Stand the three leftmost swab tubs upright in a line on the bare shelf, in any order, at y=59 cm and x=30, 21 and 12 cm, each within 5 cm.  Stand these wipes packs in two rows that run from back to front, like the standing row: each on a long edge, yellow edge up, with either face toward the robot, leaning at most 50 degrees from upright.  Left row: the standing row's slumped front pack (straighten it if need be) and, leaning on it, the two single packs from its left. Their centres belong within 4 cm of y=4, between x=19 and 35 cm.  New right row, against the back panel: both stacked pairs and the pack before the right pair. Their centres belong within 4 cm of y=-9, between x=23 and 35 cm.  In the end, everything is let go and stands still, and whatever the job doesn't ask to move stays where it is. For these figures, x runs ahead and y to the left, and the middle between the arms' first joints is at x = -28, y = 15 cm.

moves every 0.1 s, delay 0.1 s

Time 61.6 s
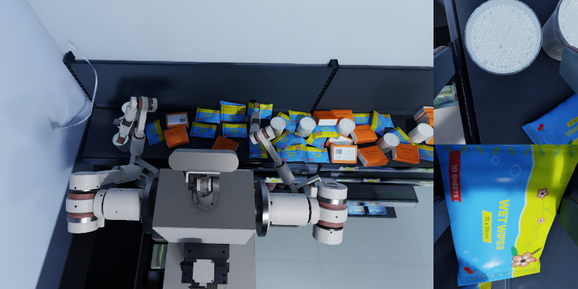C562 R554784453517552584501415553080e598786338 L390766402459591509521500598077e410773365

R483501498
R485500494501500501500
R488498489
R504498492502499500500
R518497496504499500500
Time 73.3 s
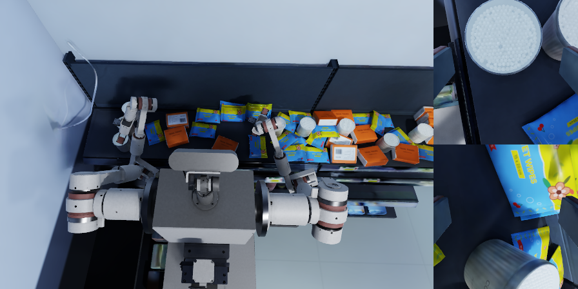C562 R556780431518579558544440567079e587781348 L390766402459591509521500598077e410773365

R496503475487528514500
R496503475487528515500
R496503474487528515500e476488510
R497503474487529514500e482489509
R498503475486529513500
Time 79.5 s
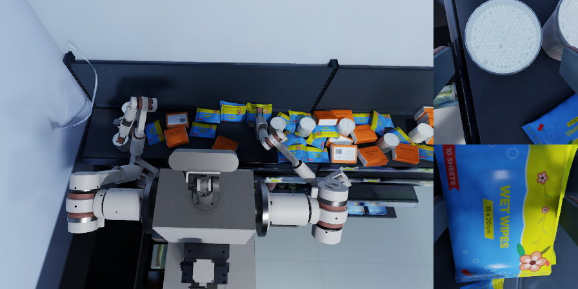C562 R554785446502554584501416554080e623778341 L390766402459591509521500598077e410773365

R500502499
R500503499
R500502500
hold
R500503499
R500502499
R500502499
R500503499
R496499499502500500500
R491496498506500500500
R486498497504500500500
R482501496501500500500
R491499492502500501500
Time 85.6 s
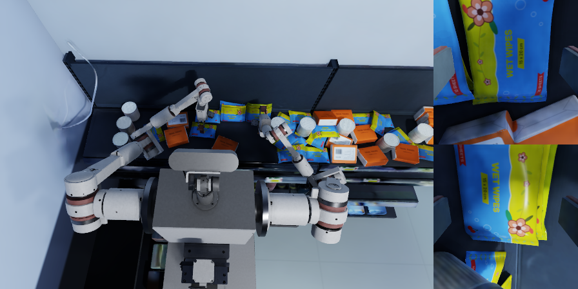C562 R556777439503565576502424565079e617776347 L484784426500600500481500402077e418745389

L496519499
L498521499500498500500
L499517499
L500513499
L499512500
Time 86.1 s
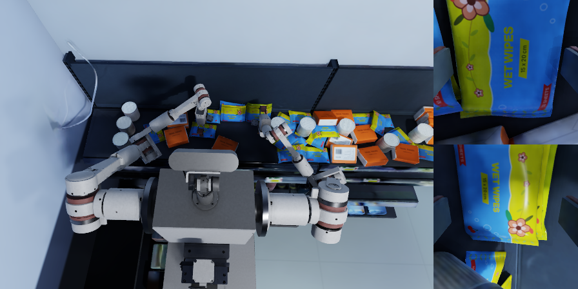C562 R556777439503565576502424565079e617776347 L483792426501600500484500401079e415749386

L499511500
L500504500500500500485
L500499500500500500485
L500499500500500500488
L500500500500500500491
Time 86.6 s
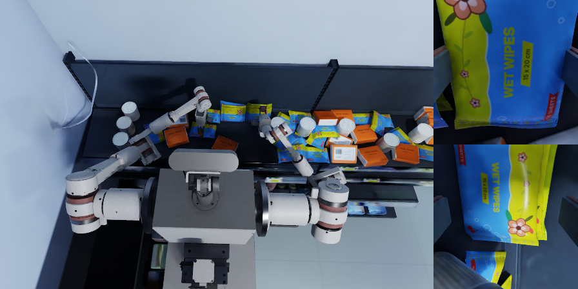C562 R556777439503565576502424565079e617776347 L483795426500600500484500401073e415750386

L500493500500500500491
L500487500500500500491
L501485500
L501485500
L501491500
L500497501
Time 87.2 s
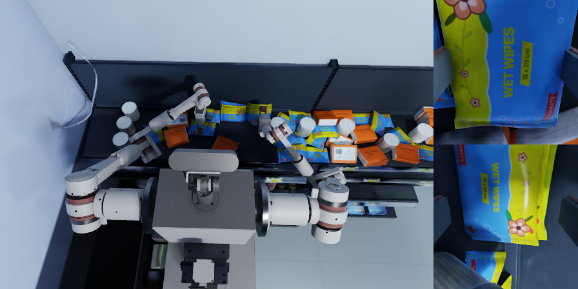C562 R556777439503565576502424565079e617776347 L482790426500600500485500401073e415748387

hold
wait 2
L500492499
L500484500
L494472501500499500490
L487462501500498500490
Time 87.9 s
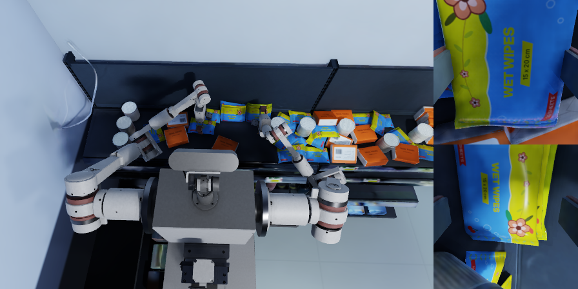C562 R556777439503565576502424565079e617776347 L481785426499600500485500401073e415746388

L468472502501494499490
L451486503501490499490e461502503
L443493503500489500490e456505500
L441493503500489500490
L441496502500488500490
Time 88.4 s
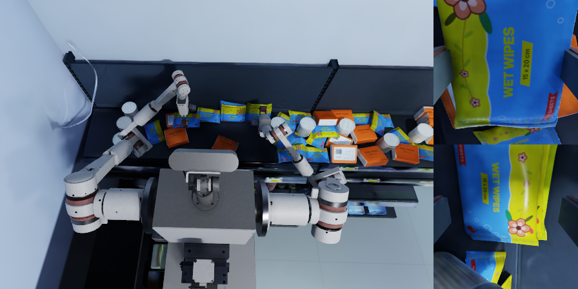C562 R556777439503565576502424565079e617776347 L460773428501600500500500400073e402745390

L440499502500488500490
L444503502500489500490
L447505502500490500490
L462504501500493500490
L477503501500496500490
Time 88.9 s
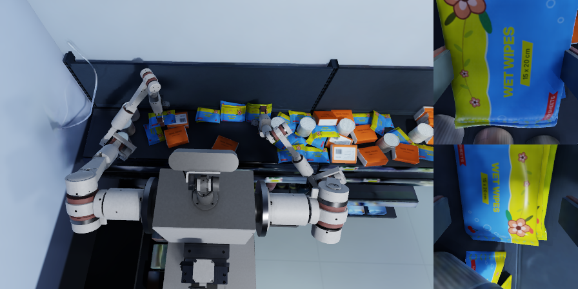C562 R556777439503565576502424565079e617776347 L430774430500600500520500402073e383750386

L490501500
L498500500
hold
hold
R492500500500503504460
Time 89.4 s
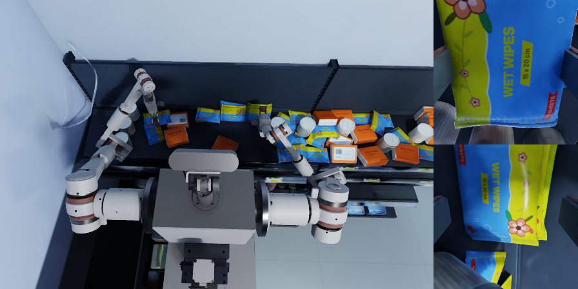C562 R556777439503565576502424565079e616777347 L426774430500600500522500403073e379750384

R484499499500507508460
R467498498498515515460
R452496497497521522460
R443495496498522525466
R441495496498524526481
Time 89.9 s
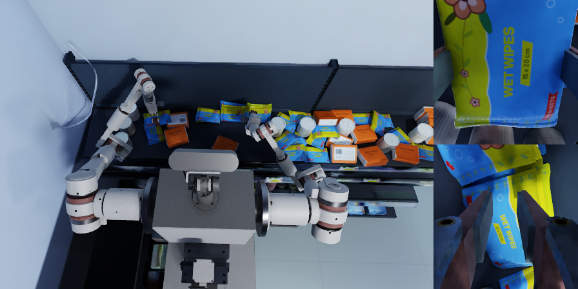C562 R540776439505566575540430559011e595780350 L426774430500600500522500403073e379750384

R440495496497524526500
R440494496497524527500
R441495496497524527500
R441496495497523526500e449484499
R444495495497523525500e460481504
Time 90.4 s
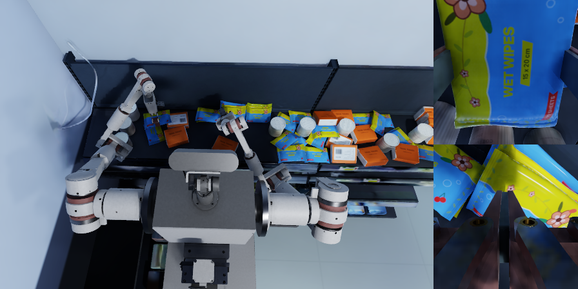C562 R510774439505572570591468527000e557778347 L426774430500600500522500403073e379750384

R448493497498522523500
R462496497499515516500
R475498497499508510500e492489510
R489500499499504505500e504493514
R499498502
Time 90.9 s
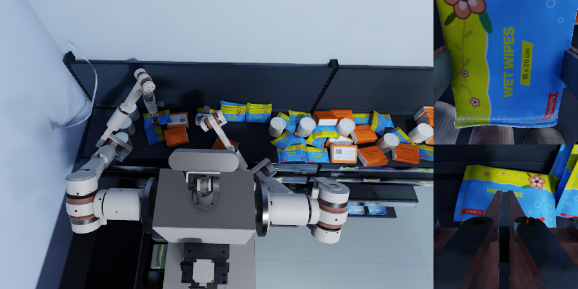C562 R488772437501574567600500498000e543771348 L426774430500600500522500403073e379750384

hold
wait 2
R500503505506500500500
R500506510512500500500
R500514518522500499500e542522498
R500519526532500499500e556526498
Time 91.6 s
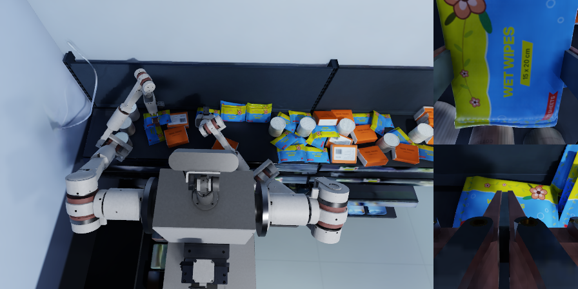C562 R488773442501564577600501498000e548774347 L426774430500600500522500403072e379750384

R503522526530500498500
R502522522524500498500
R502518521515500498500
R503514520507500499500
R502507515
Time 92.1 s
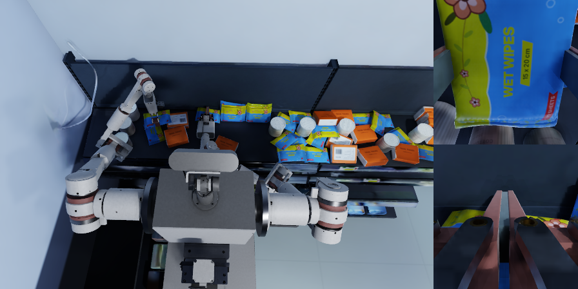C562 R489782455503525597600500497000e566782345 L426774430500600500522500403072e379750384

R502504510
R500507503498500500500e496503492
R500510497497500500500e495505489
R500508493489500500500
R500502492481500500500
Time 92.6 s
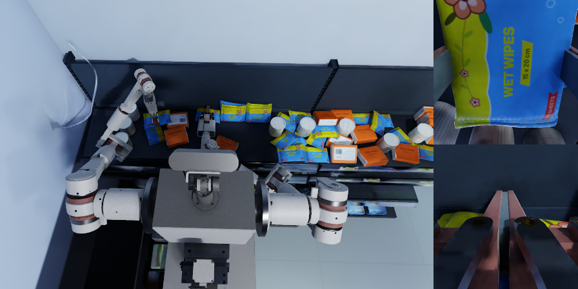C562 R489785458503527596600500497000e564782345 L426774430500600500522500403072e379750384

R499499494479500501500
R498499495479500501500
R498499491478500500500e483477527
R497498488477500500500e485473531
R496496478481500500500
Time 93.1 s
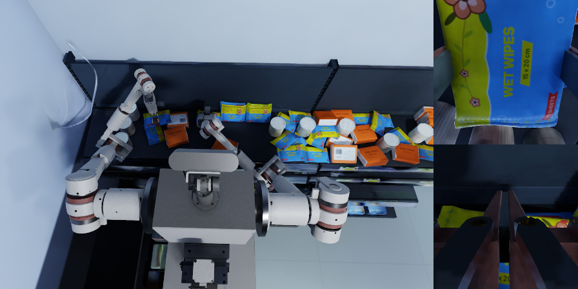C562 R489786453502564577600500497000e556774353 L426774430500600500522500403072e379750384

R496497465483500501500
R496504469484500501500
R496508477486500500500e497487514
R497506483489500500500e503487517
R499503489492500500500
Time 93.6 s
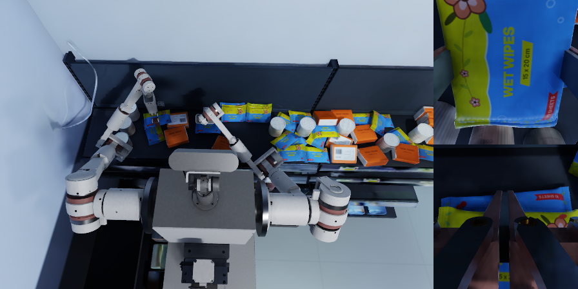C562 R488786440502583555600500496000e550766359 L426774430500600500522500403072e379750384

R500494494494500500500
R500486499495499500500
R499490501e501489512
R499496501e503494508
hold
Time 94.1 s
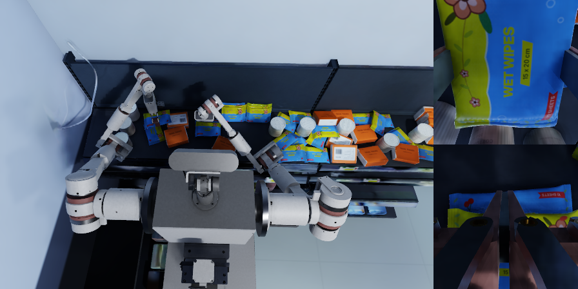C562 R486784437500588547600501498000e549761364 L426774430500600500522500403072e379750384

hold
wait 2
R500491499500495498540
R500482498499490497540
R501468496498480494540
R502458494498471492540
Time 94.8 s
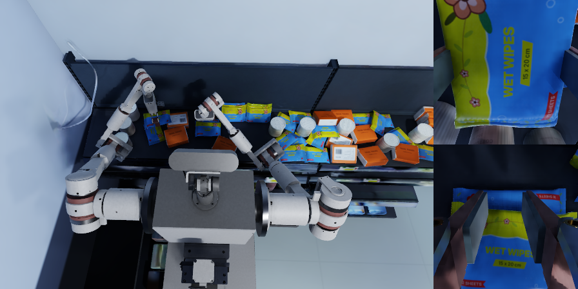C562 R487779435499589545599496511035e551758368 L426774430500600500522500403072e379750384

R502464493498468492536
R503474490497466491523
R504486488497466490509
R505496486497466490500
R505508487497466490500
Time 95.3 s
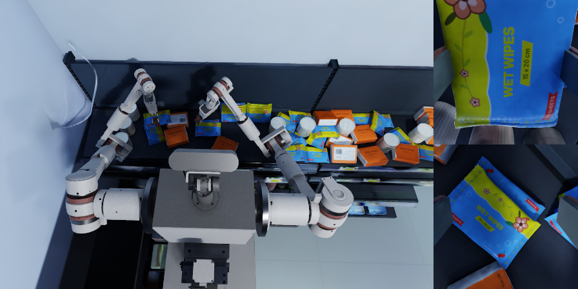C562 R487766429488593534570483570077e557749378 L426774430500600500522500403072e379750384

R504516489497466491500
R504527491496467491500e507509497
R504536494497469491500e504513493
R502531495497479494500
R502522498498488496500
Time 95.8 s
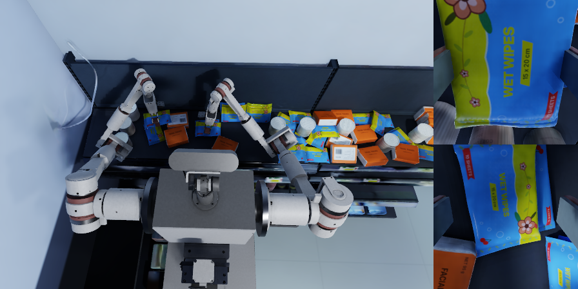C562 R489778423488597520512481598077e563750378 L426774430500600500522500403072e379750384

R501511499499494498500
R500502499
R500500500
hold
R500503502495500500500
R501506505491500500500
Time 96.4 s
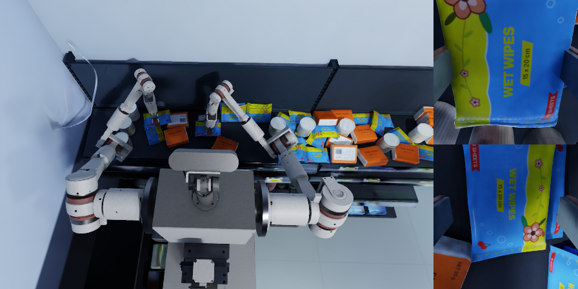C562 R490783423489598516503484599077e564751378 L426774430500600500522500403072e379750384

R501511507489501500500
R500516506488501500500
R499516503494500500500e491503495
R499514501e493509491
R498512498
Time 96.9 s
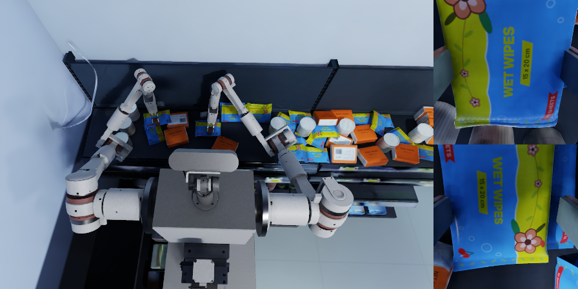C562 R491790426489599501504500600077e561749379 L426774430500600500522500403072e379750384

R499510499
R499505500500500500487
R500499500500500500487
R500498500500500500490
hold
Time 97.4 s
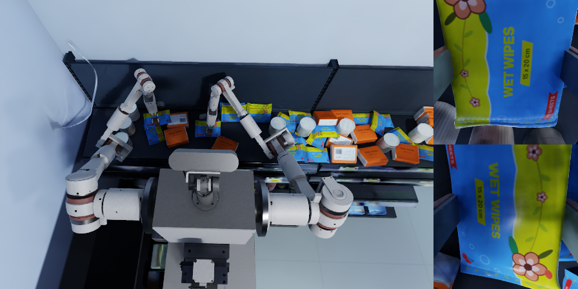C562 R490792425488599501504500600067e560751377 L426774430500600500522500403072e379750384

R500494500
R501488500
R500485501e493495500
R499485501e491495500
R498491499
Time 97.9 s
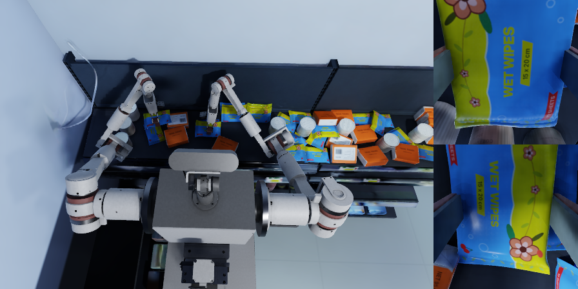C562 R490787426489599501504500600065e559749378 L426774430500600500522500403072e379750384

R500498500
hold
hold
hold
R500500500500500500514
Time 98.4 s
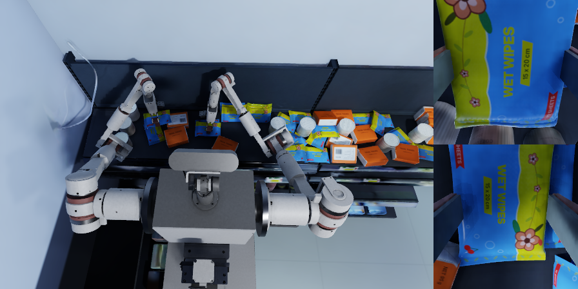C562 R490786426488599501504500600065e558749378 L426774430500600500522500403072e379750384

R500500500500500500514
R500500500500500500510
hold
hold
hold
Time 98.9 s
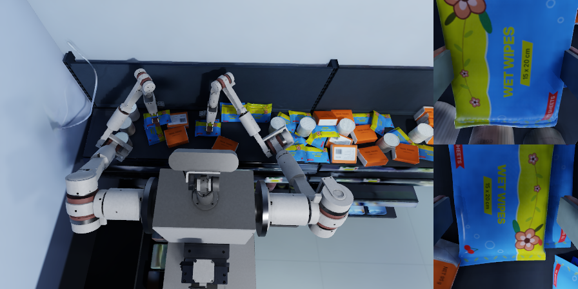C562 R490786426488599501504500600078e558749377 L426774430500600500522500403072e379750384

hold
R502506499504500500500
R504513498509500500500
R501517497505500500500
R500519500
R499516501
R499513500
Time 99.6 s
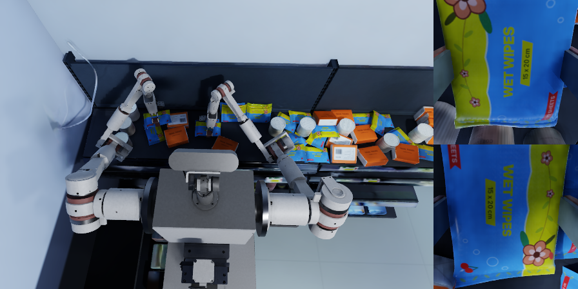C562 R489792425488599509504492600078e560755374 L426774430500600500522500403072e379750384

R500506500500500500486
R500499500500500500486
R500499500500500500488
R500501500500500500490
R501494499500500500491
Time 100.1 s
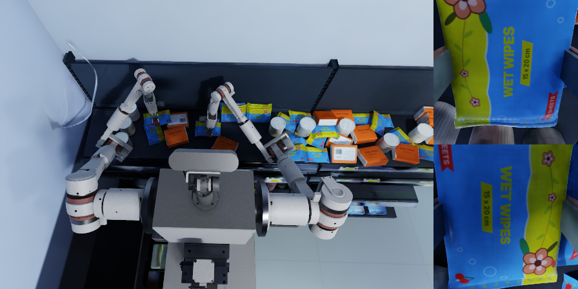C562 R489794426488599509504491600074e560756374 L426774430500600500522500403072e379750384

R500487499500500500491
R500485500e493495501
R499485501e493495501
R498492500
R500497500
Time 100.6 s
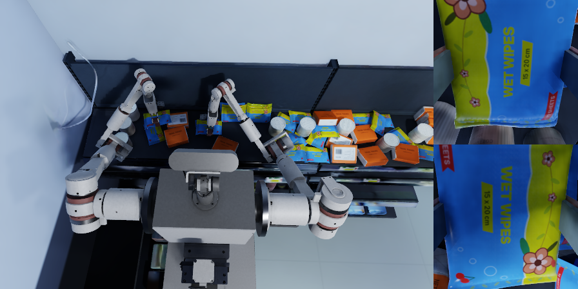C562 R491789426489599509505492600073e560754374 L426774430500600500522500403072e379750384

hold
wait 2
R508497502503500500490
R517493504505500500490
R535487509510500500490
R550482513515500500490
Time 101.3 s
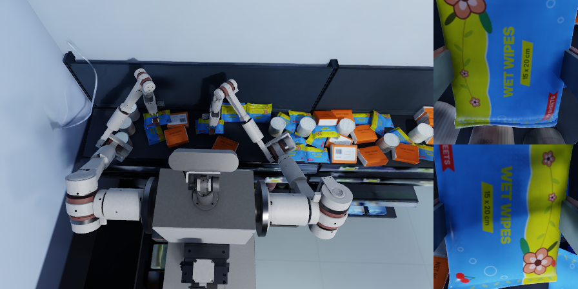C562 R495786426488598515504486599073e564756374 L426774430500600500522500403072e379750384

R559483514518500500490
R562484515518500500490
R563491515518500499490e554524480
R564496515519500499490e558527471
R562502513518501500490
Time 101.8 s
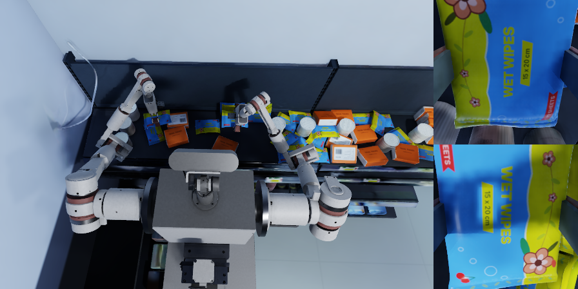C562 R527777434489588547502453588073e591766367 L426774430500600500522500403072e379750384

R562506513517501500490
R545516509514500499490
R530524506512501499490
R517524503506500500514
R508521501501500500507
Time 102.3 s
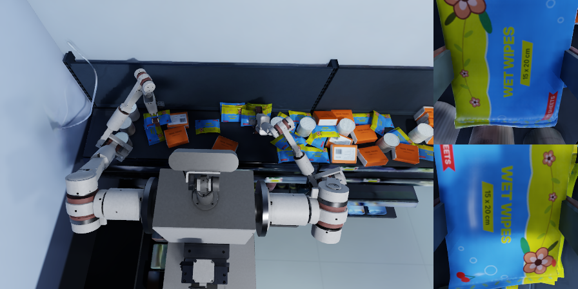C562 R550783439489571570502430571073e618777346 L426774430500600500522500403072e379750384

R504513503
R501509502
R500504501
R500502499
R500503499
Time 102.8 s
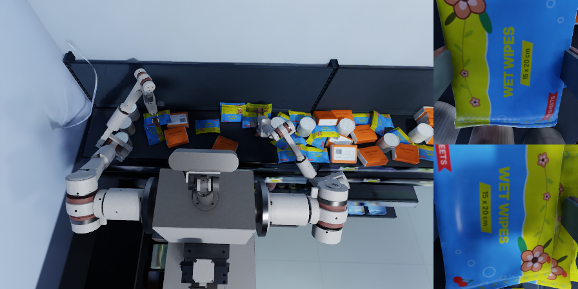C562 R551787441489569571502428570082e621778342 L426774430500600500522500403072e379750384

R500502500
hold
R500502499499500500507
R500502499
hold
R500502500
R500502500
R501502500
R501502499
R500502499
R500496498502500500500
R500490495504500500500
R501491496509500500500
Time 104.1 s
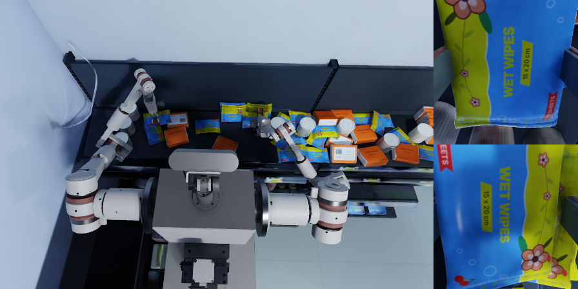C562 R551786440489569572502428569080e621778340 L426774430500600500522500403072e379750384

R501494498514500500500
R502498497514500499500
R502498497514500499500
R501500502508500500500
R501502507
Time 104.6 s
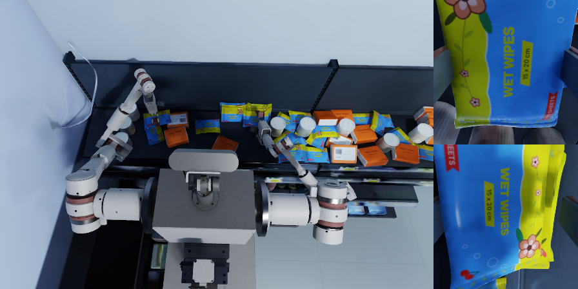C562 R552783439490550586501413550079e627781329 L426774430500600500522500403072e379750384

R501500510e494503500
R500500510e493503499
R500498500498500500500
R500495491496500500500
R499490487493500500500
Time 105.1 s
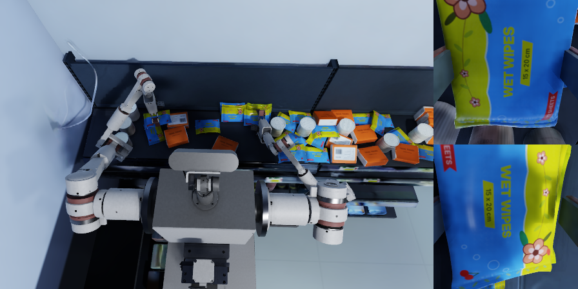C562 R553783442491551585501414551079e625781330 L426774430500600500522500403072e379750384

R499486484489500500500
R499485488491500501500
R499486493493500501500
R500493497496500500500
R499496501
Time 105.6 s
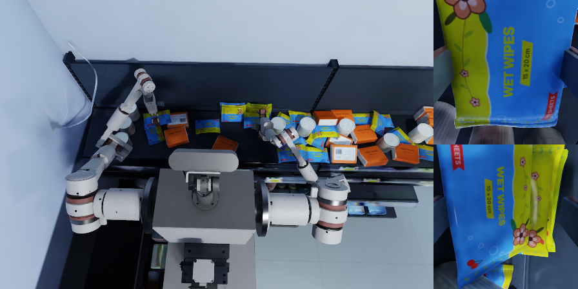C562 R553778435491564576502424565079e621779339 L426774430500600500522500403072e379750384

Re497503497
Re496503498
hold
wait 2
R500504500
R500507501
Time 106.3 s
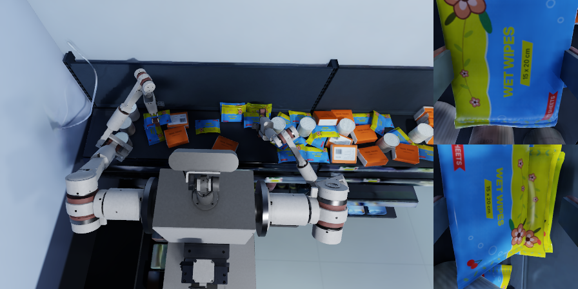C562 R552778435490564576501424565079e620780339 L426774430500600500522500403072e379750384

R500510502501500500500
R500511502
R500512502501500500500
R500511503
R501510504502501500500
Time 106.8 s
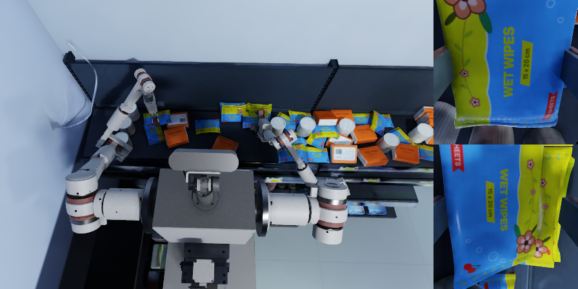C562 R551782436489562577501422563079e621781335 L426774430500600500522500403072e379750384

R501508505503501500500
R500506505504500499500
R500503507505500500500e500505487
R500502506504500500500e499505488
R501501504504500500500
